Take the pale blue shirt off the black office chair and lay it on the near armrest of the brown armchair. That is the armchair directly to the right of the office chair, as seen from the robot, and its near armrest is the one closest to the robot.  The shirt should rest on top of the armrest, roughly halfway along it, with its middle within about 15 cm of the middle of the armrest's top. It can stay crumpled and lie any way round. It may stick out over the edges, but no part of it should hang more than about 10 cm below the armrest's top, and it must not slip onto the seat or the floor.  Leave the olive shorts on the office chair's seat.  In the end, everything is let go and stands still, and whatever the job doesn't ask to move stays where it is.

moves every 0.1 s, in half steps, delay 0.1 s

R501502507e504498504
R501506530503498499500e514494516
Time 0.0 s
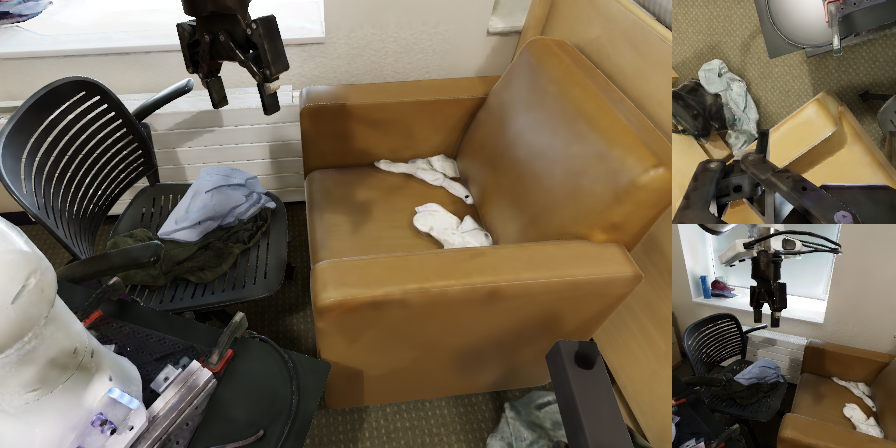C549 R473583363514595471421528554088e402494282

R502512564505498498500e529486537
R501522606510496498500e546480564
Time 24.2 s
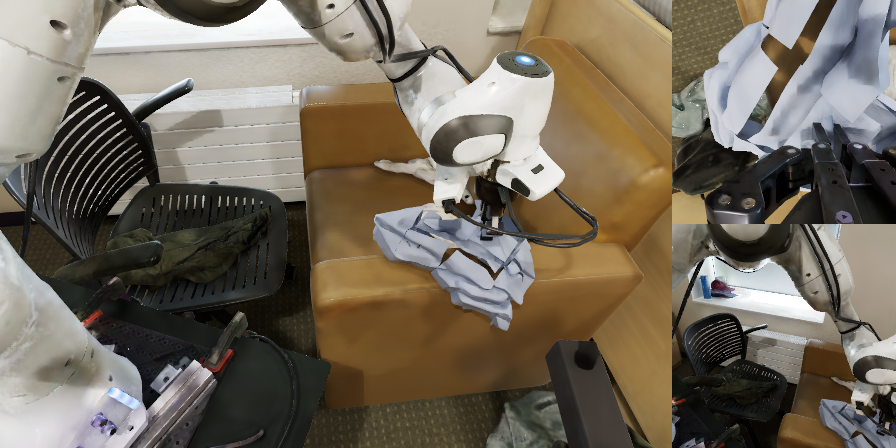C549 R570661379511599501518497598009e469531349

R504510506503496504491
R503508504
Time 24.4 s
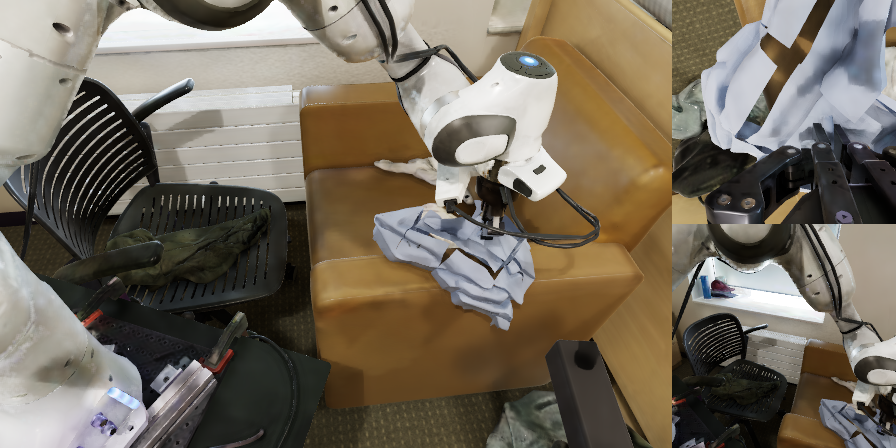C549 R571661380509600502517496598009e470532349

R501504503
hold
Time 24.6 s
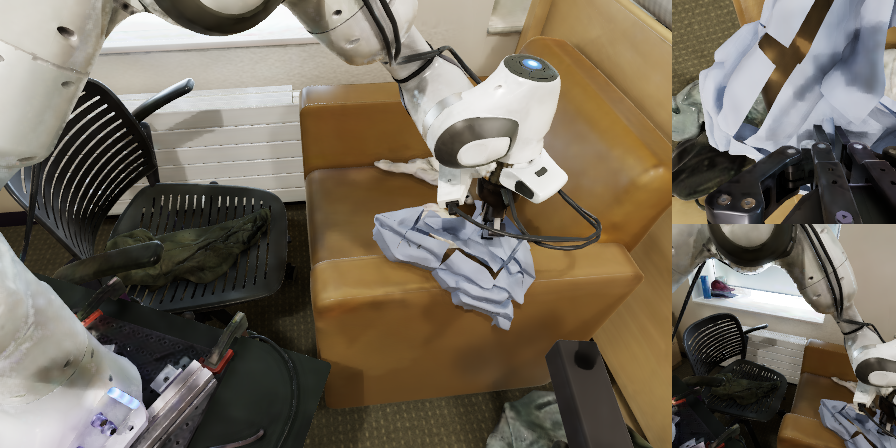C549 R571662380509600503516496599009e471532348

hold
hold
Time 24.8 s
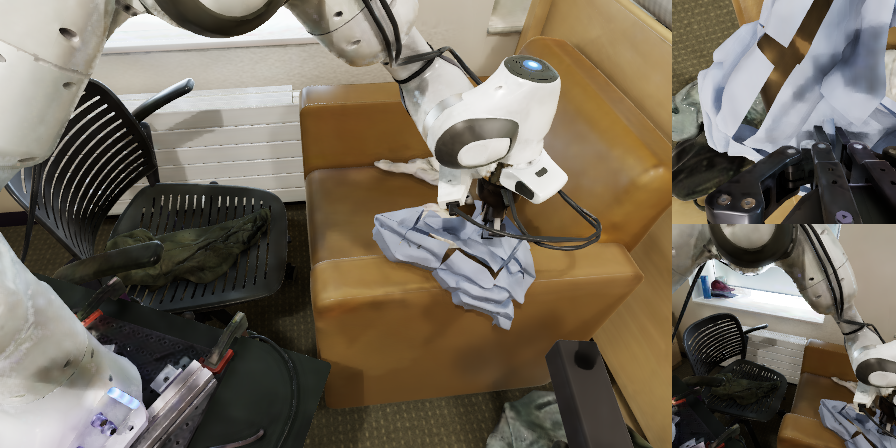C549 R571662380509600503516496599009e471533348

hold
hold
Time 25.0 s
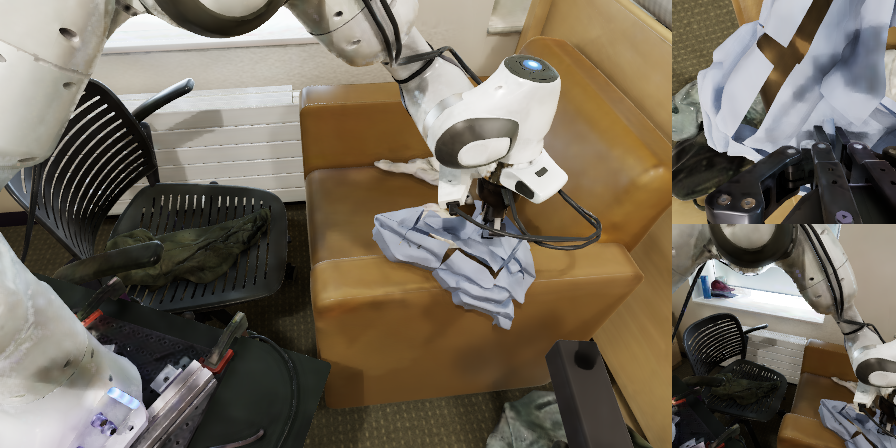C549 R571662380509600503516496599009e471533348

hold
hold
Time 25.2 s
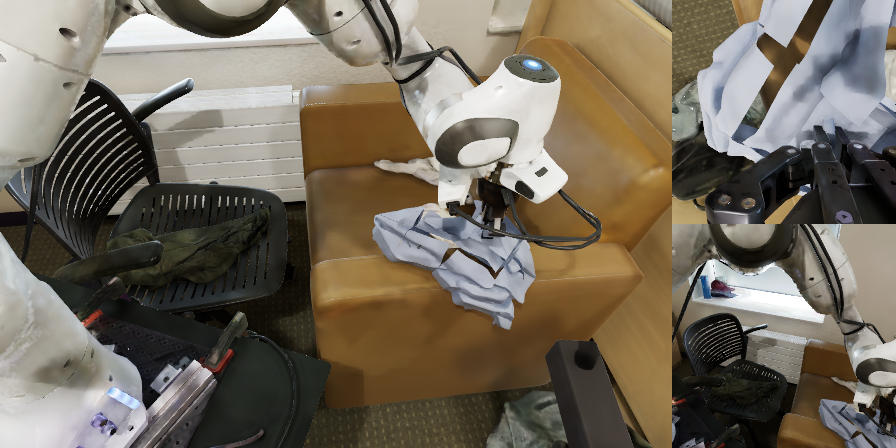C549 R571662380509600503516496599009e471533348

R498496499500500500540
R498494499500500500540
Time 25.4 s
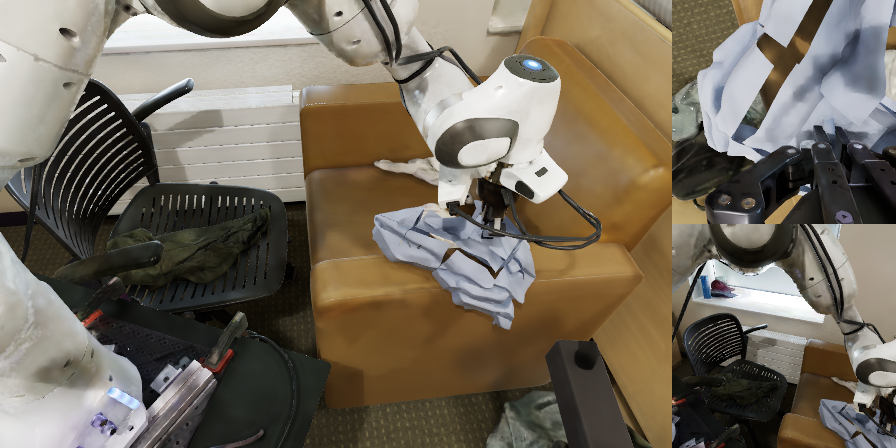C549 R571662380509600503516496599010e471533348

R498488499500500500540
R497484496500500500540
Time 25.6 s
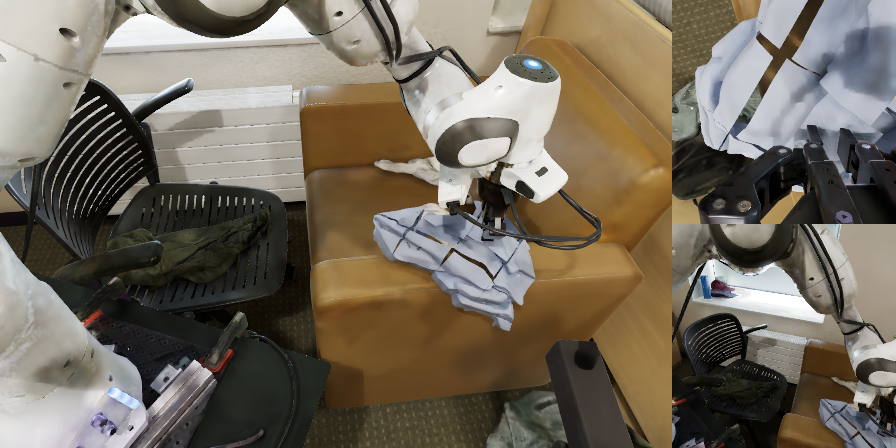C549 R571662380509600503516495599024e471533348

R497470496499500502540
R496458496499500502540
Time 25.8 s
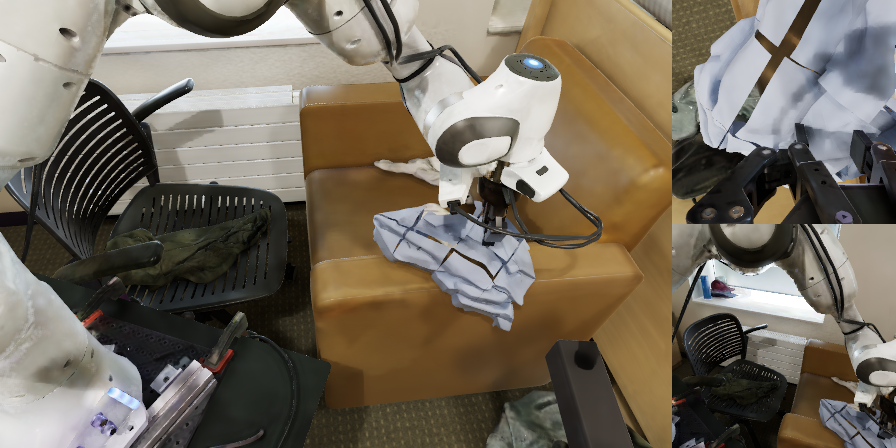C549 R572661381509600503516495599042e471532348

R494434495499500502540
R490414493499500502532
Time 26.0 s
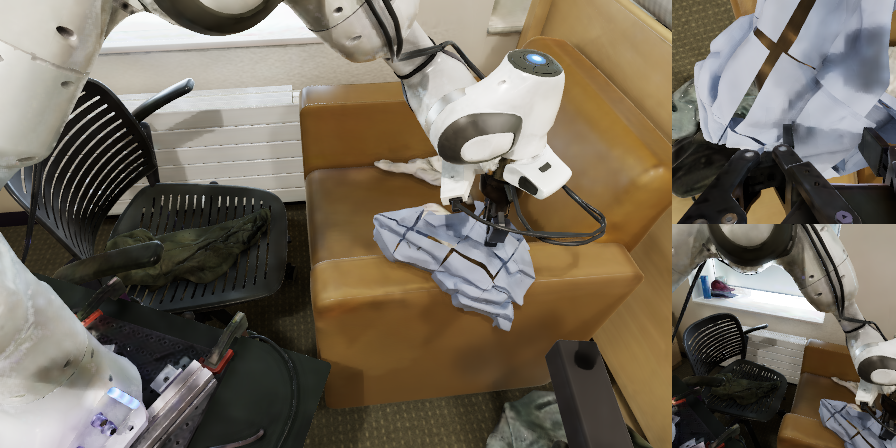C549 R572659381509600504516495599060e471532348

R488394492497500501523
R485382490496500503514
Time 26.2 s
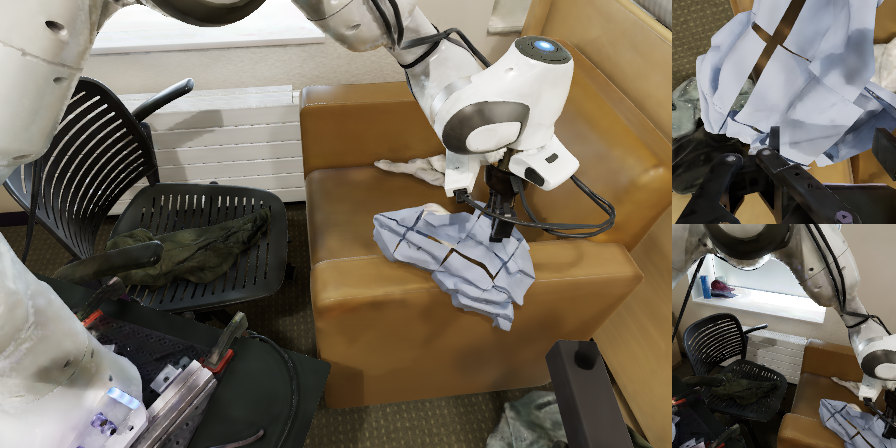C549 R573654381509599505516494598078e469529347

R479372487495500502505
R478366487495500502500
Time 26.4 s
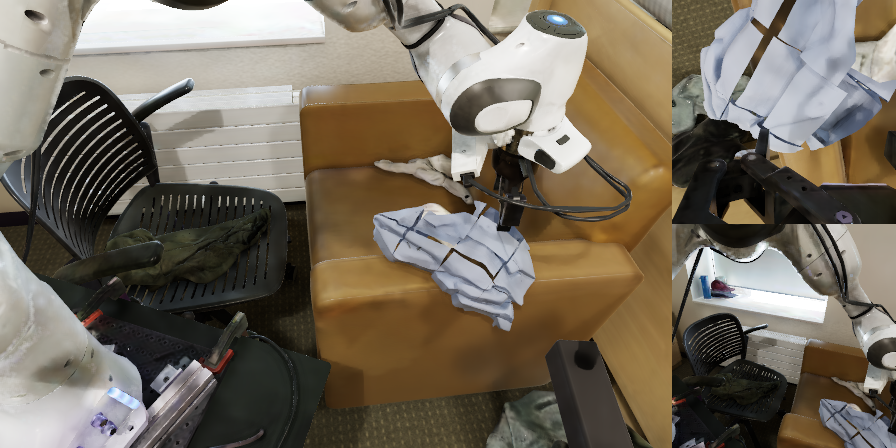C549 R574645382509599506515493599088e467525345

R476404486493502501500
R475444483493504501500
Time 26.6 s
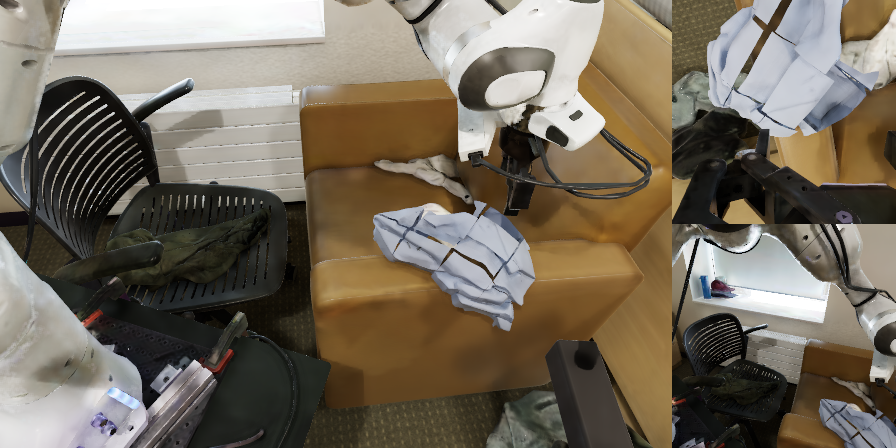C549 R574635382509599506514493599088e465521344

R475480483493504501500
R478502482492504503500
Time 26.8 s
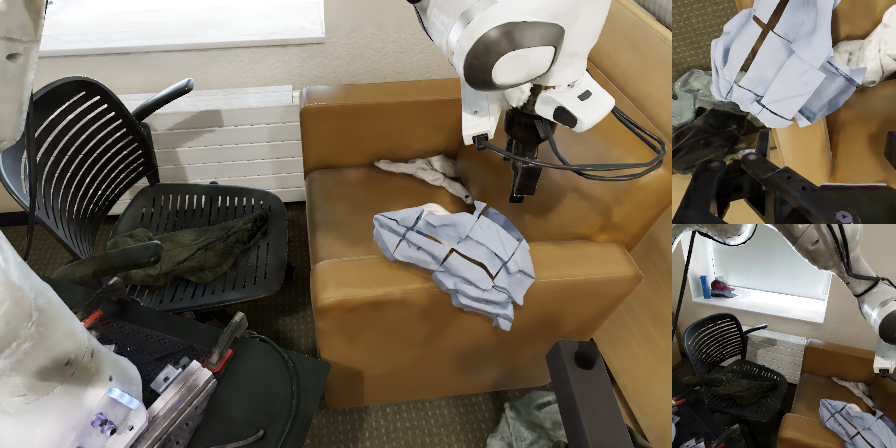C549 R574630382509599507514492599088e463519343

R479506483492506503500
R481502484493504501500
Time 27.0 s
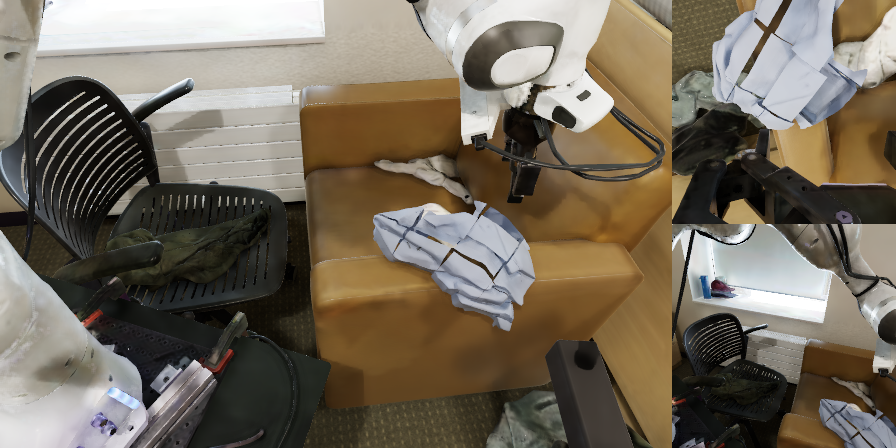C549 R573630382509599506514493599088e463518342

R486500488494504499500
R490496493
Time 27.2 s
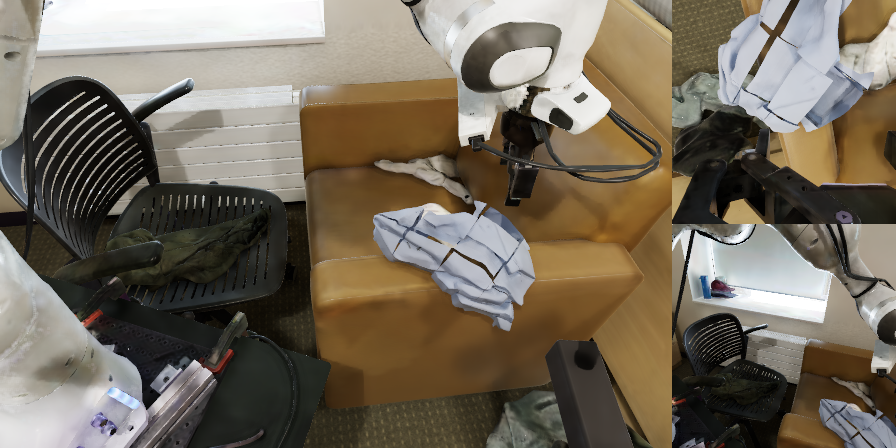C549 R572631381508600504515495599088e463518343

R495492497
R499494497
